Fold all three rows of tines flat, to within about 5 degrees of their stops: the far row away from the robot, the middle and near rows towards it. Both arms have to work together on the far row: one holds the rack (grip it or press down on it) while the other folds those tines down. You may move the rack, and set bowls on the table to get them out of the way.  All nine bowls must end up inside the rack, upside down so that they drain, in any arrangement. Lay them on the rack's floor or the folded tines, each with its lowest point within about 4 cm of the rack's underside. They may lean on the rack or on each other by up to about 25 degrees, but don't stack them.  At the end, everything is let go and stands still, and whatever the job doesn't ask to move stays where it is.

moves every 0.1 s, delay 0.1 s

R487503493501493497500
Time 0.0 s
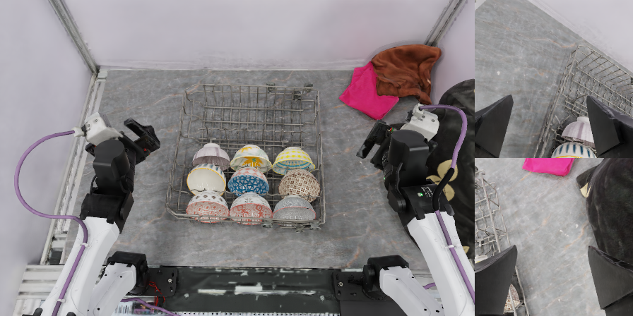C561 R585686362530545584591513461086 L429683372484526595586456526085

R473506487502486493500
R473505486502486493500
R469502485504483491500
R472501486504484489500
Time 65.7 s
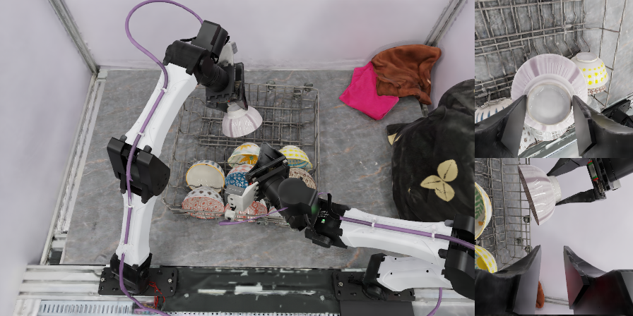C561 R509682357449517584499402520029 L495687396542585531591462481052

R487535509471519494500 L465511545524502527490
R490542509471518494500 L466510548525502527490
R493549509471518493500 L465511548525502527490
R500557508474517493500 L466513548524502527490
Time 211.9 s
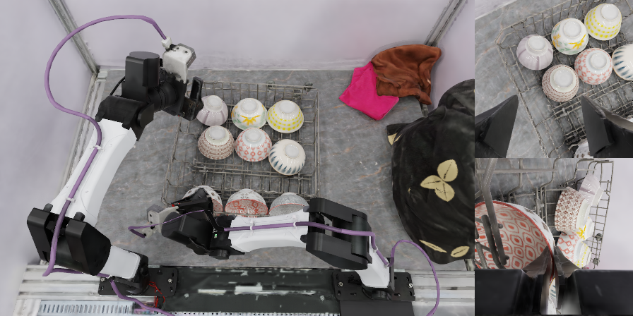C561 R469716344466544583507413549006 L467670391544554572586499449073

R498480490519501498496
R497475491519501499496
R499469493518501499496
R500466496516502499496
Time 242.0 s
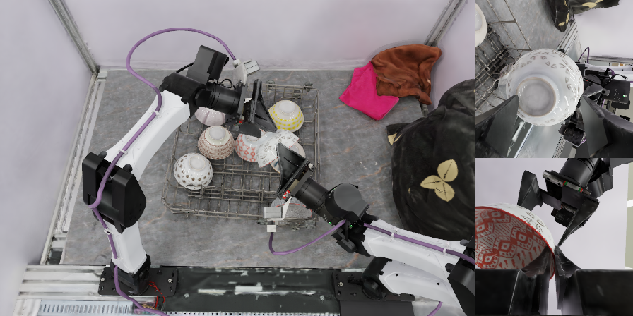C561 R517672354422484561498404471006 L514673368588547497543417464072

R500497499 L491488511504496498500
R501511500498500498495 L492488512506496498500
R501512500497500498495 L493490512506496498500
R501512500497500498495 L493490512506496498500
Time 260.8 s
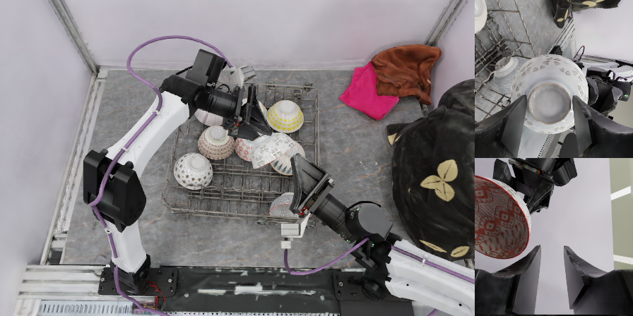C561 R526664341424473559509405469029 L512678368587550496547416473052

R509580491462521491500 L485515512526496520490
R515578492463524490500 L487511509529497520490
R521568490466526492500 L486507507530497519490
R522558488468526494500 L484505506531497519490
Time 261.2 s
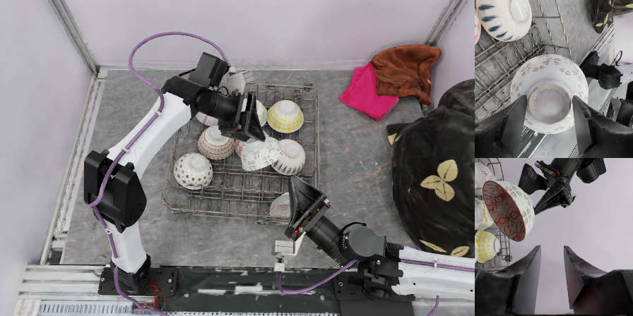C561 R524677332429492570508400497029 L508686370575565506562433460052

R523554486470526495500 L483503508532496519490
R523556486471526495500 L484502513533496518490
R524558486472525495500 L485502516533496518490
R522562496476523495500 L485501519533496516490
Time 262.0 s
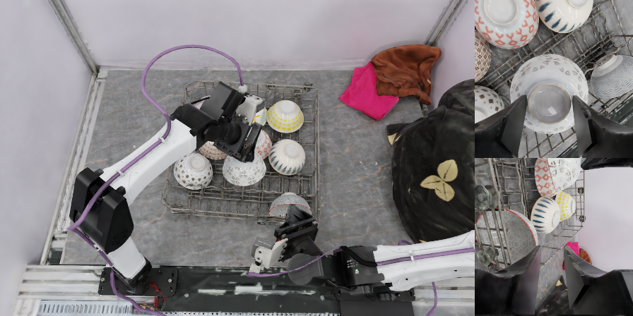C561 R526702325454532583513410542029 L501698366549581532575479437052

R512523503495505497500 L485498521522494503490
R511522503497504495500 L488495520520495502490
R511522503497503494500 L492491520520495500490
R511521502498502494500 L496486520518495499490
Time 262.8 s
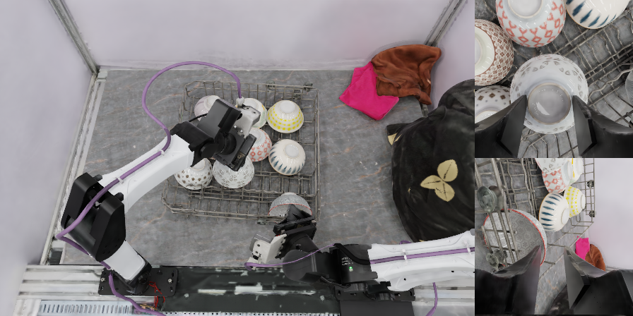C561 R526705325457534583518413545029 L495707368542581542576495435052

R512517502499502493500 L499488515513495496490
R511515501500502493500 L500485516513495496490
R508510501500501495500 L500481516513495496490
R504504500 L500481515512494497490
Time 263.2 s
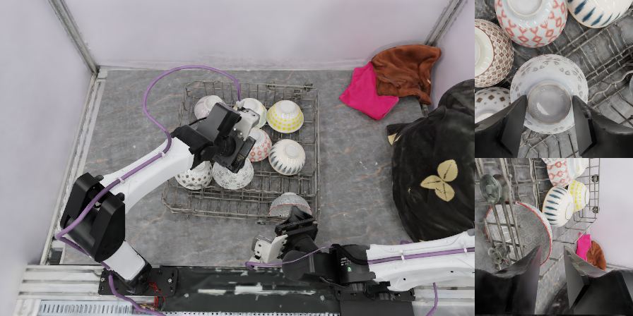C561 R528708326459537584515412546029 L495709368542580543575496434052

R502500500 L499482515512494497490
L499482514511494497490
R500498500 L500482514511495497490
R499497500 L500483513510495497490
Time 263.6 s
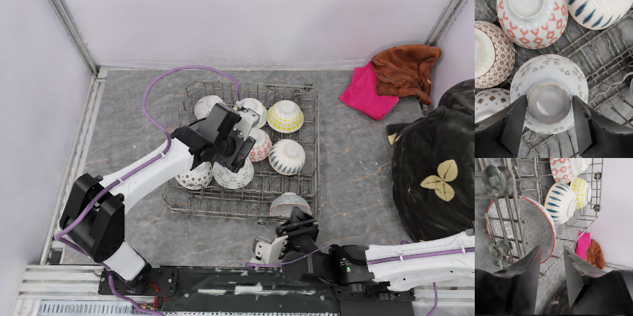C561 R529710326461538584513412546029 L495708369542579545576497435052

R499497500 L501485512508496496490
R499498500 L502490508505497497490
R499498500 L502496505502498498490
R499498500 L501500502
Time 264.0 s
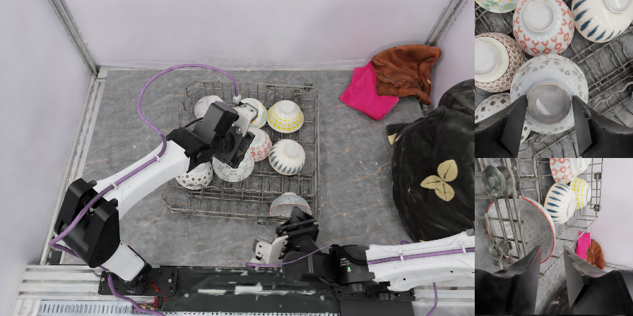C561 R529709326460538584513412546029 L495704371542574552578501437052

R499498500 L501502500
L500502499
L500503499
L500503499
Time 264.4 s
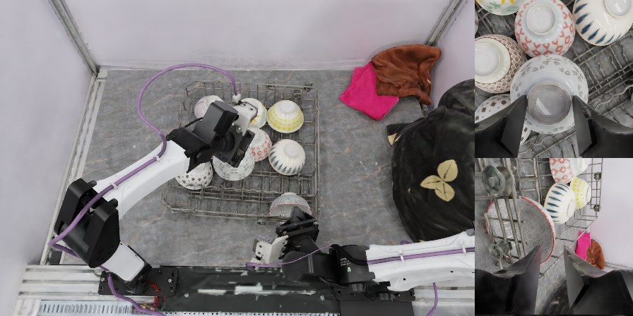C561 R529709326460538584513412546029 L495704372542573553578500438052

L500502499
L500502500
L500502500
L500502500
L500502500
R503500504497500499500 L500512501498500500490
R506501508494499497500 L500521503497500499490
R505502508494499497500 L500528500497501499490
R502503504494497496500 L500532497497501499490
R496507504495498492500 L498528494
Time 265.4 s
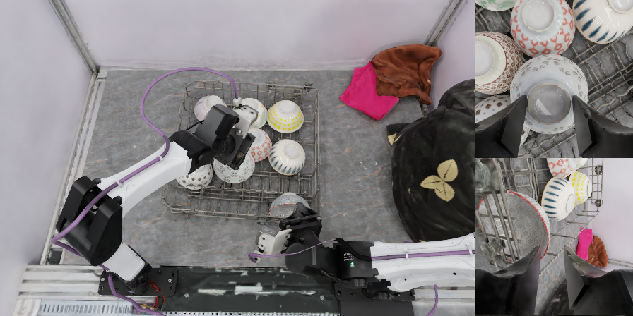C561 R531709328463539584516413548029 L495709371542575551578499438052

R494510508495500490500 L498522493
R492512515495504487500 L499521493
R491515518495505485500 L500520495501500497490
R490514518495505486500 L502516500502500496490
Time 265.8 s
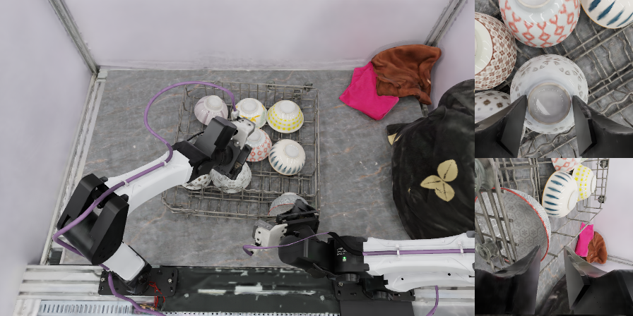C561 R531711332470545584511414549029 L493718368541577550578498438052

R491513516495505487500 L501516503503500497490
R492506510496502493500 L502512504502501497490
R494503505497500495500 L503510504
R497501500499499497471 L503506504
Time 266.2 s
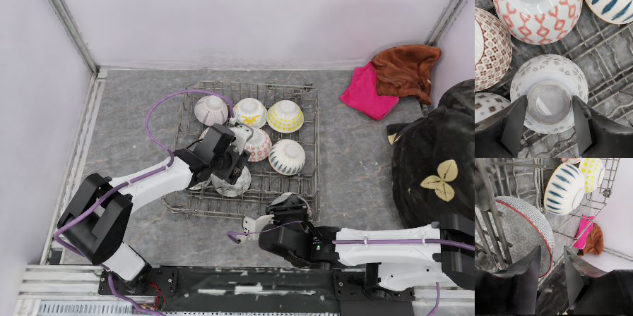C561 R530715337482549585504414551029 L493722368542575551578498438052

R497500499500498498471 L501506502
R497500499502498498482 L500505501500501500522
R498499499504499498500 L500505500500501500522
R499497497509499498500 L500494501500501500521
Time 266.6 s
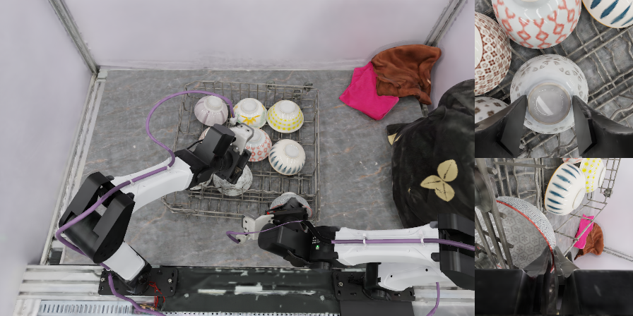C561 R530715337482550585504414551005 L494722369543574552578498438061

R499495494513499498500 L498485500
R499489491514499498496 L498472501497501499500
R499485490514500497497 L499457503495501497500
R499485493512500498497 L499456503496502496500
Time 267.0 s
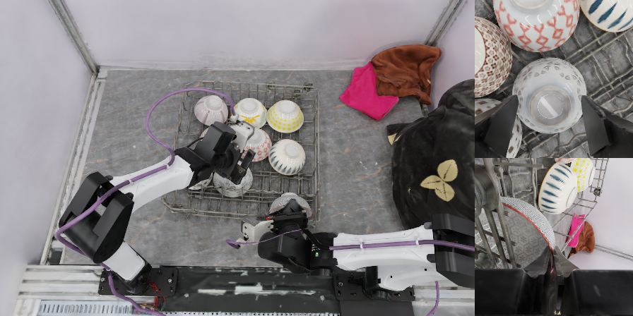C561 R530714335482542589502410543005 L494719370544573552578497438073

R499480494511500498497 L498455502491503491500
R499474495511500499497 L497460498486505487500
R500465497512500498497 L498459499481507482500
R501455500513501499497 L501457499479508479500
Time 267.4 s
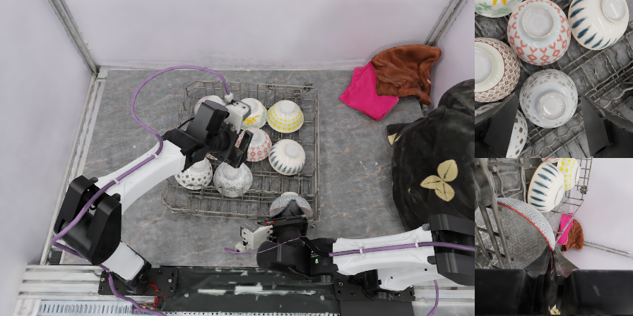C561 R529710334482534592500406535004 L494705375552570549577486437073

R501442502512501499497 L505460495477509478500
R500431503510501499497 L508465492475511478500
R497431506512496499497 L510467489474511477500
R497438508514491497497 L512465488474511476500
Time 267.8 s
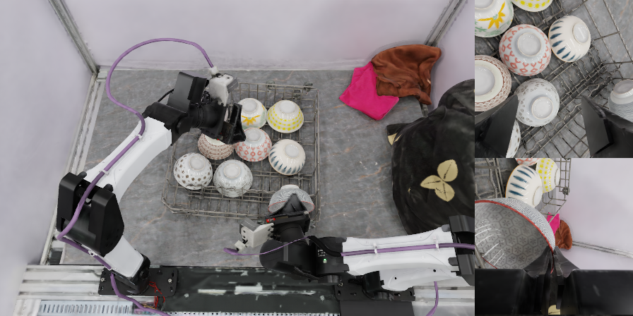C561 R528698334479527594502404528004 L495690380569562538568462437073

R498451512517486495497 L518463485475511476500
R494461514519482494497 L524461482475511475500
R488466516520478494497 L528461480475511475500
R481464514521475496497 L528460480475510474500
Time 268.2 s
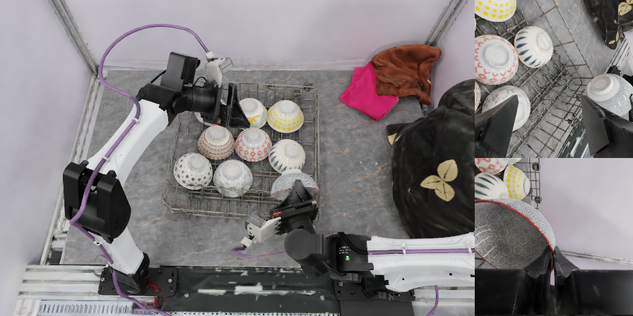C561 R529685337470515594498401515004 L499680380584550522553438441073

R475459513522472499497 L524465483478509478500
R473457511522470500497 L521468487482508480500
R472461512522469501497 L514476491488506487500
R471466510521469501497 L509483493492505491500
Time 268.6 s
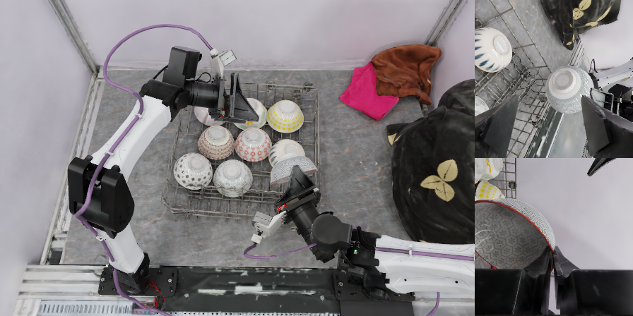C561 R527679344454504589491400499004 L505672377593536510536420452073

R472472505519472502497 L505490495495504495500
R471475500517474503497 L503493496496503497500
R472476496516476503497 L503496496497503498500
R477475496515478504497 L502497496497503498500
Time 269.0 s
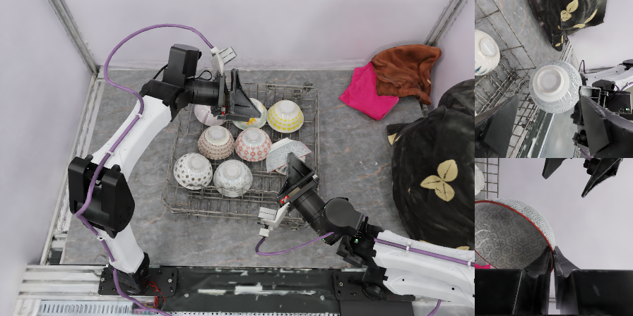C561 R524677350439497579489401487004 L506669377594532508532417455073

R482474497515481505497 L502498496498503499500
R484473496514482506497 L501499497498502499500
R486475494513485506497 L500500498
R487475493513486505497 L500501497
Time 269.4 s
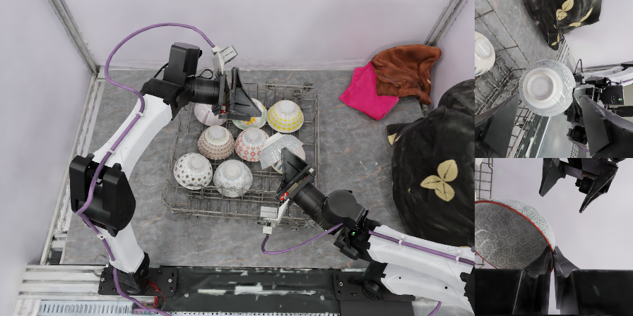C561 R521676353431493572490402481004 L507668376595530506529416455073

R488475493513487505497 L500502498
R491475493512489505497 L499502499
R493476492511491505497 L499502499
R494476491510492506497
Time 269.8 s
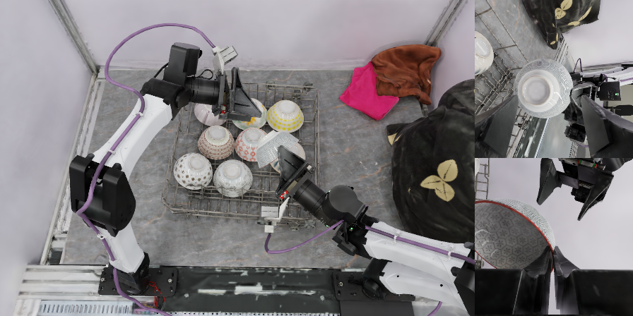C561 R519676354426491567491403478004 L507668376595530505529415455073

R495476491510493506497
R496477492509494506497
R497479492508495505497
R498480493508496505497
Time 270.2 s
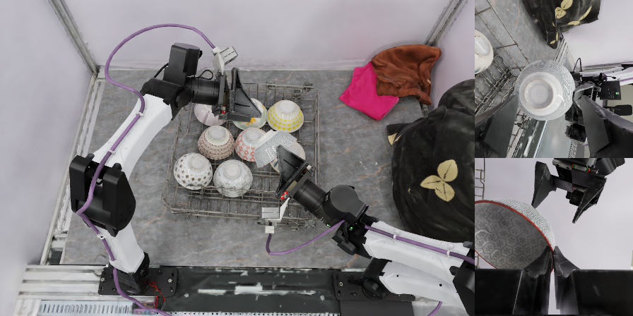C561 R518675353424489564494403475004 L507668376595530505529415456073

R499484495506497504497
R500487497505499503497
R501493498503500502497
R501497500
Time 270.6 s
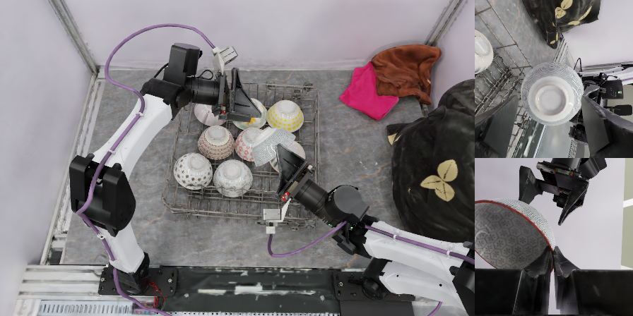C561 R517670352423482561498405469004 L507668376595530505529415456073

hold
R500502501
R500504501
R500503501
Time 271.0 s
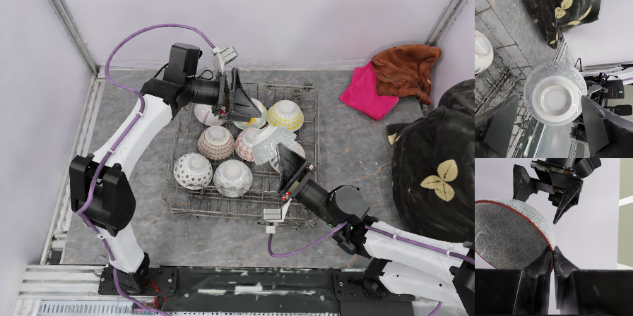C561 R517669352423481560499405468004 L507668376595530505529415456073

R500503501
R499503500
R499503500
R499503500
R500503501
R500503501 L505504491500502501500
R500503501 L509506484501504502500
R500503501 L510506481501505502500
R500502501 L510502482502505501500
L507500486503503501500
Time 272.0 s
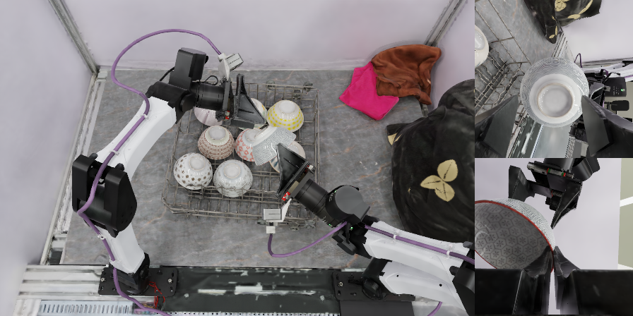C561 R517670352423481561498405468004 L510671372595532500529414458073

L505500488503503501500
L506499489503503500500
L506499490504503500500
L505499492503502500500
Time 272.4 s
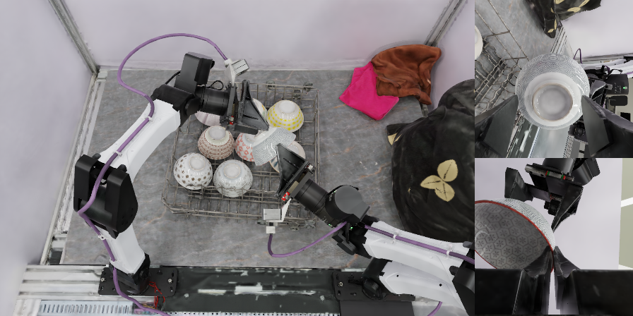C561 R517670352423482561498405469004 L512673369594533497529414458073

L505498493504502500500
L505497494504502500500
L503496495504502500500
L502496496504501499500
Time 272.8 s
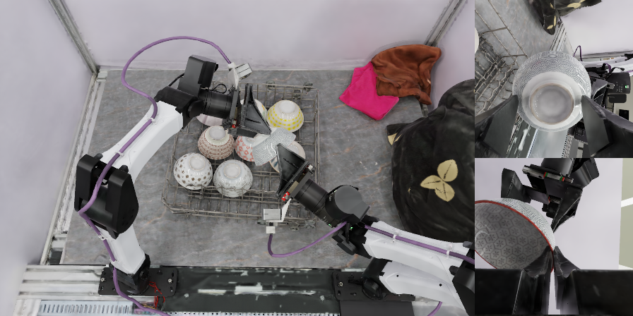C561 R517670352423482561498405469004 L513674367594533495529414459073

L502496497504501499486
L502496497504501499486
R500497499 L502495497504501500489
R500494499 L502494497504501499500
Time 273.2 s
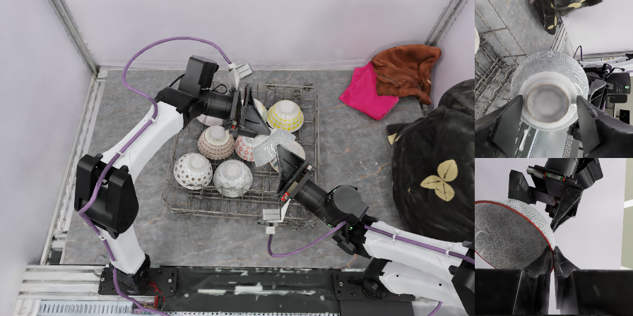C561 R517671352423484561496405470004 L513675367594534496529414458061

R500494499 L502495497503501499500
R501494499 L501495497503501499500
R501495499 L501496497503502499487
R500496499 L501497497502502499488
